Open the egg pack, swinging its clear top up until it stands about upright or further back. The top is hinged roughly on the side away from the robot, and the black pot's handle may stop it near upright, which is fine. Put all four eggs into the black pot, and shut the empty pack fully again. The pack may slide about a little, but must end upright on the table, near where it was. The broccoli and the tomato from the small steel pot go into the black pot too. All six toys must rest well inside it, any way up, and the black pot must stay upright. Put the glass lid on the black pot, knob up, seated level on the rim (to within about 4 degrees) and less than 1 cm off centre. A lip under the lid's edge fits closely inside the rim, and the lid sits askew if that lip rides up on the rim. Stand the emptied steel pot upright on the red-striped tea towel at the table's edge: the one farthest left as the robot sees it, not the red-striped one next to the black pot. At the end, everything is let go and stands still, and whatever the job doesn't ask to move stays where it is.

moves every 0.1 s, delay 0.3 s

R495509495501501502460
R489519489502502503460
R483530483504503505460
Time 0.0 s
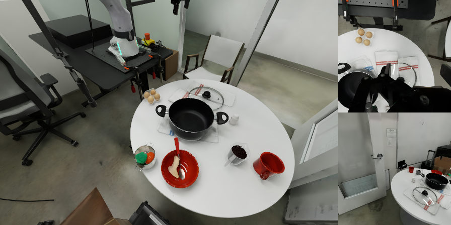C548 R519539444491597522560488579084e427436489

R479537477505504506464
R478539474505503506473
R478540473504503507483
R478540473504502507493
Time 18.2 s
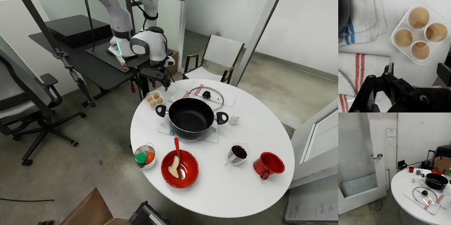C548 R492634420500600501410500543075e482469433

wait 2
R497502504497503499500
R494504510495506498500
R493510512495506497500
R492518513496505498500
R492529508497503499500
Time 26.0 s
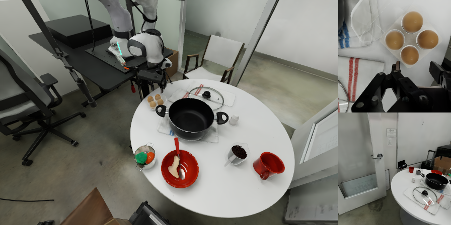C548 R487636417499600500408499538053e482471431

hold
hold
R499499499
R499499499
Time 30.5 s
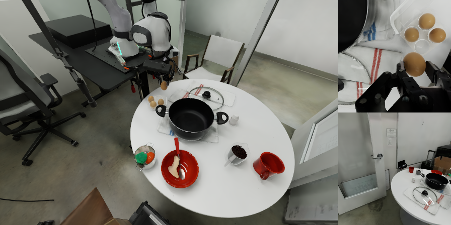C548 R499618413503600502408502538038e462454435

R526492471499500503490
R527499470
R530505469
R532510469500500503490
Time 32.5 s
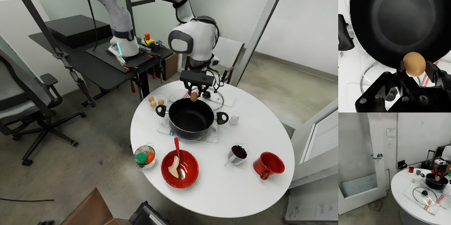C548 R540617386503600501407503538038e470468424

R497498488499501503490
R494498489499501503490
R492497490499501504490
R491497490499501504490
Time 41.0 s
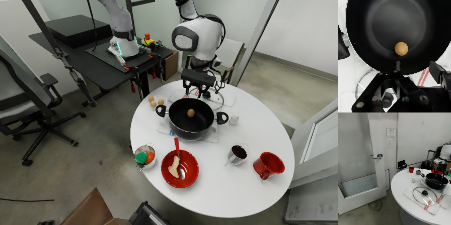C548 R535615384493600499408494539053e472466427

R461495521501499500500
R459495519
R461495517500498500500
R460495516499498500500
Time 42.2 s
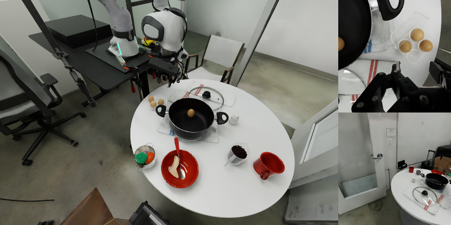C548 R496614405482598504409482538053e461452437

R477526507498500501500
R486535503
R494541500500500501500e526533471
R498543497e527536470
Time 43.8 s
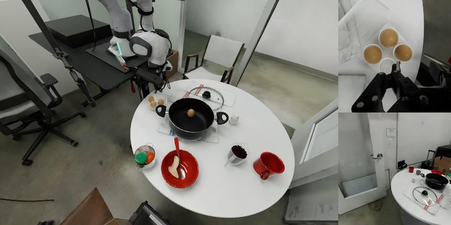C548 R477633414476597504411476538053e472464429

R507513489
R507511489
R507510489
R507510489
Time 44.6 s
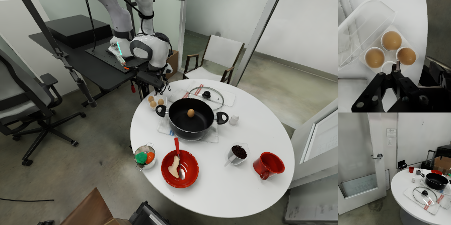C548 R477636412476597504411476538053e474467427

hold
R500498500
R500497500
R500497500
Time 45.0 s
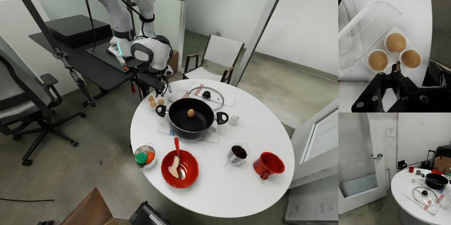C548 R478638411476597503410477538053e475470426

R500497500
R500497500
R500497500
R500497500
R500497500
R499497500
R499497501
R499498501
R498498502
R498499502
R498499502
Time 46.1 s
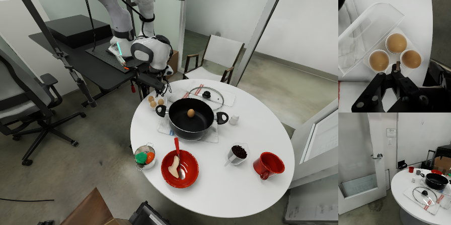C548 R479638411477597503410477538053e475469426

R498499502
R498499501
hold
hold
hold
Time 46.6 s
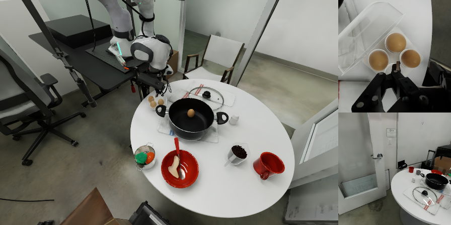C548 R478638411477597503410477538053e475469427

R500503500
R500506502
R501509503
R501509503
R501509502
R502509502
R502509502
R502509501
R502509501
R502508501
R503507499
R504505497
R503503496
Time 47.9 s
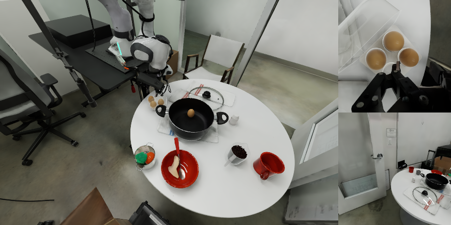C548 R478638413476597504411476538053e476470427

R502501497
hold
hold
hold
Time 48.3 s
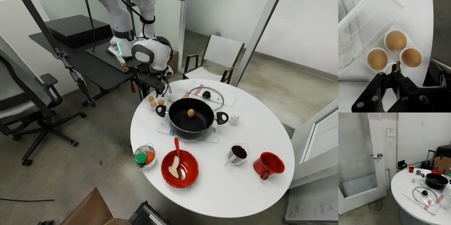C548 R478640412476597503410477538053e477471426

hold
R498507501
R495515501
R494521501
R494525501
R496523501
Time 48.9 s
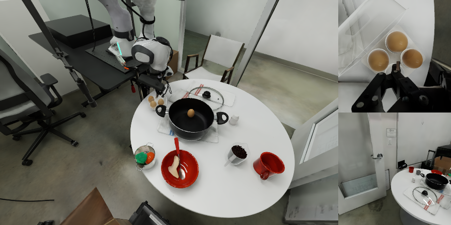C548 R478640412477597503410477538053e478472426

R498519500
R499513499
R500507499
R501503498
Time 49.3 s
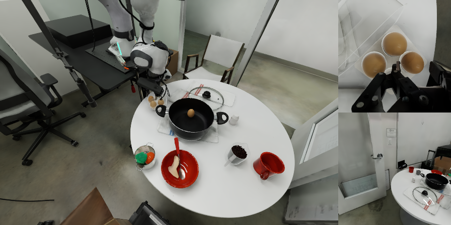C548 R476646413477597504410477538053e481477425

hold
R501500499500499501460
R500500500500499501460
R500500500500500501460
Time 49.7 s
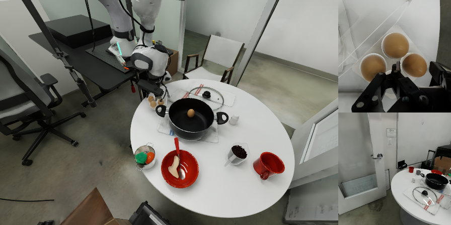C548 R476648413477597504410477538053e483480424

R499500500500500501460
R499500500500500501460
R499500500500500501460
hold
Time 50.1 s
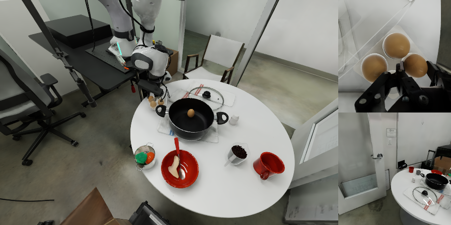C548 R477648412477597503410477538040e483480424

hold
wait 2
R502488500
R506477500
R511464498
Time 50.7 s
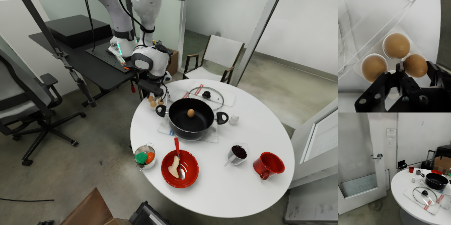C548 R476648412476597503410477537040e483480424

R514453496
R515446494
R513442494
R512442494
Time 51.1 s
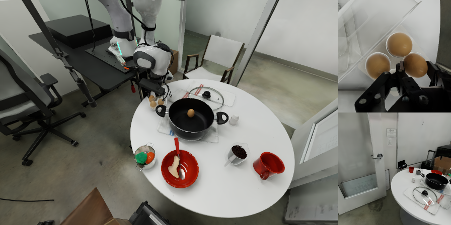C548 R479645411475597503411475537040e481477425

R511443495
R511445495
R512446495502498498490
R512447495502498498490
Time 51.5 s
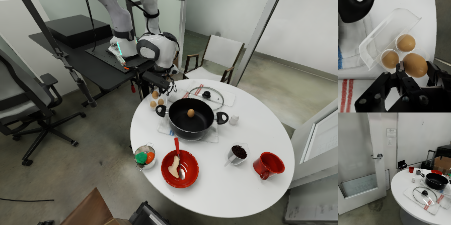C548 R485633408475597502411476539040e472465428

R512448494
R513452490
R515456485
R519466477501498497490
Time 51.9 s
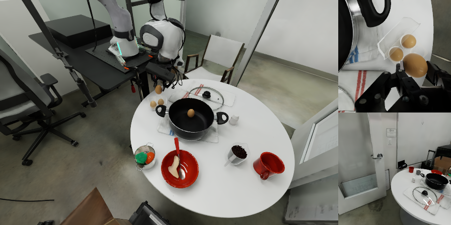C548 R491619404475597503411476539040e465456434

R522475470501498495490
R524489465501498494490
R524499461501498493490
R524507462502498493490
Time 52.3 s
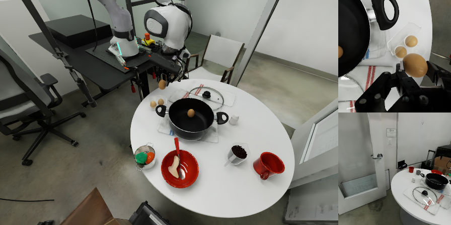C548 R497608399476597502411477539040e461451439

R526513461503498493490
R528516460503499493490
R529517460502499493490
R529517459502498493490
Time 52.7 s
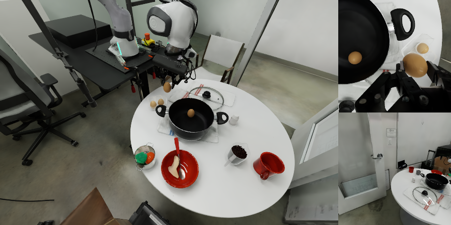C548 R504606389481598500410482539040e461452437

R530517458502498492490
R529516459502498492490
R529516458502498492490
R528515458502498492490
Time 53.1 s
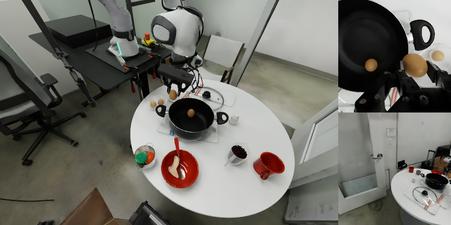C548 R512609377486599500409487540040e463459430

R527515460502498493490
R521512469502498494490
R518511474502499495490
R516509477503498495490
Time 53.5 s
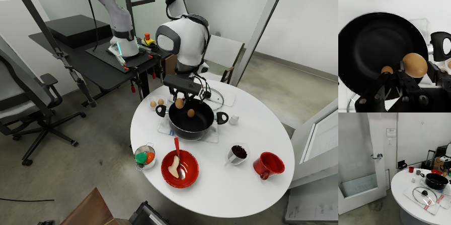C548 R519613366491600499408492539040e465466423

R515508479503498495490
R513506480502498495490
R509505485502498496490
R508505487502498496490
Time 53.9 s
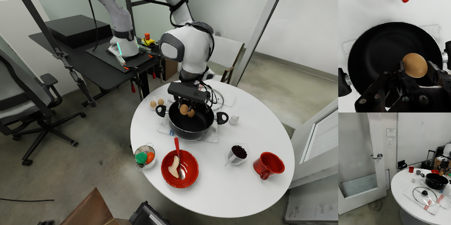C548 R524615359494600499408495539040e466472419

R507504489502498496490
R507504489502498496490
R506504489502498496490
R506504489502498496490
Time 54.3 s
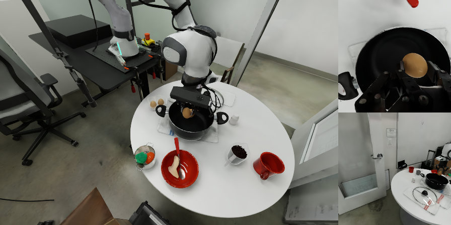C548 R527616355496600499408497539040e466475417

R505503490502498496490
R504503493502498497490
R503502495503498497490
R502501497503498497490
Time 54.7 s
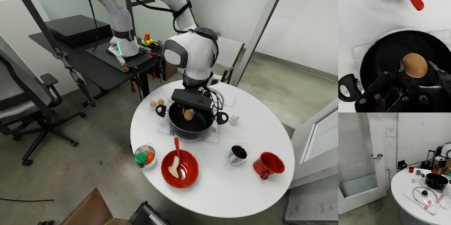C548 R528617353497600498408498539040e467477416

R501501497502498497490
R500501497502498497490
R500501497502498497490
R500501497502499498490
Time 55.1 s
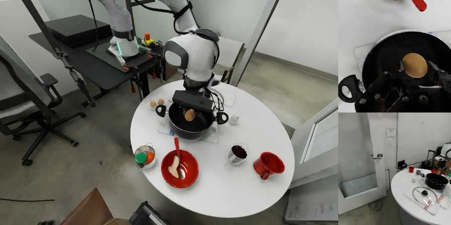C548 R529618352498600499408498539040e467478415

R500501498
hold
hold
hold
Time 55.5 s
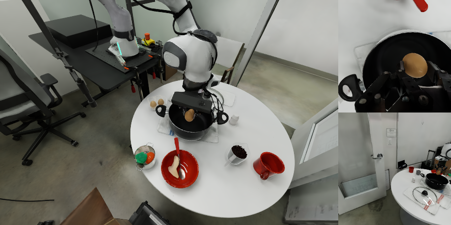C548 R529618351500600500408499538040e466479415

hold
hold
hold
hold
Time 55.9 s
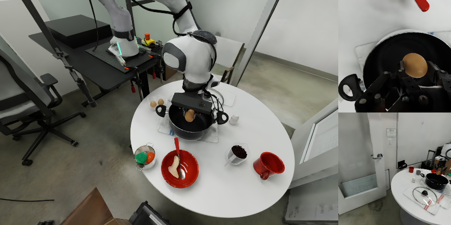C548 R529618351500600501408500538040e466479414

R500511500
R500522500
R501536500
R501546498
R502546495
R503545493496499499490
R504540492496499499490
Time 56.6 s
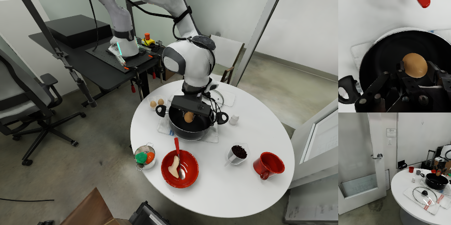C548 R529623353500600503408498538040e466482413

R503534491495499500490
R503528491495499500490
R503521491495499500490
R503517492496499500490
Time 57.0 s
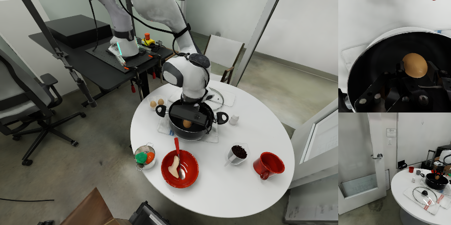C548 R529636353500600504408499539040e468491410

R502515492496499500490
R502513492496499500490
R501513493496499500490
R501512493495499500490
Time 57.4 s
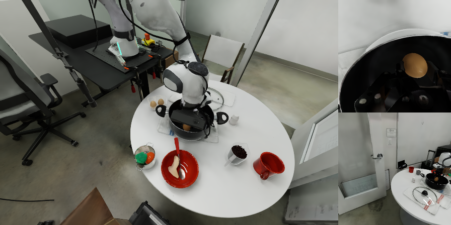C548 R529642353500600504408499539040e470496409

R501512494495498501490
R501512494496498501490
R502509494496499500514
R501507494496499500513
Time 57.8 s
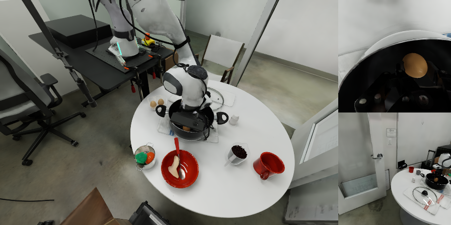C548 R529645353501600504408499539040e470499408

R501504494496499500513
R501503494496499500507
R501503494496499500500
R500503495496499500500
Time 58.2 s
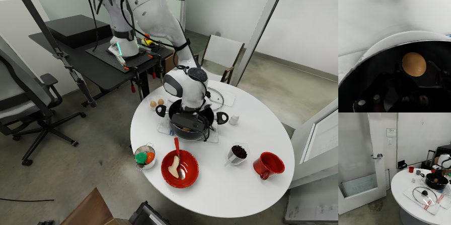C548 R529646353500600504408499539049e470501408

R500503496496499501500
R500502498
hold
hold
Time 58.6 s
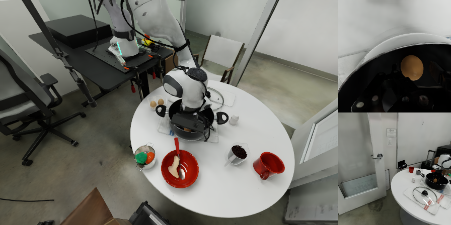C548 R529647351501600502407500538052e471501408

hold
hold
hold
hold
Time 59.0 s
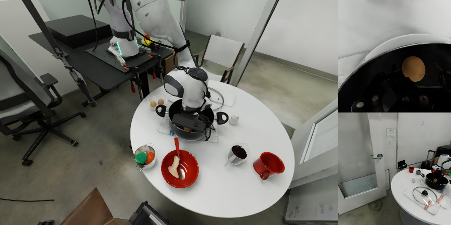C548 R530647351500600500407500537052e472501409

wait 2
R500484501
R500470501
R499454501
R498443505
R495439511503499501500
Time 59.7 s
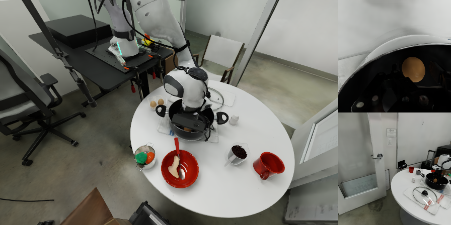C548 R530647350500600499407500538052e472500409

R492440515504498501500
R489443518505498501500
R487447520505497501500
R482454527505496501500
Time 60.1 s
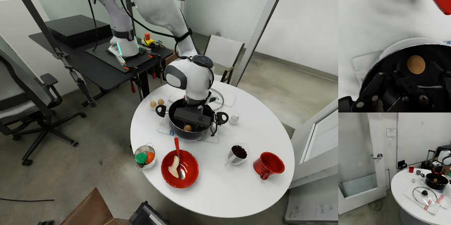C548 R532633347501600496407502537052e470492411

R479460533505495501500
R473469543505494501500
R469476550504494501500
R466483554504494500500
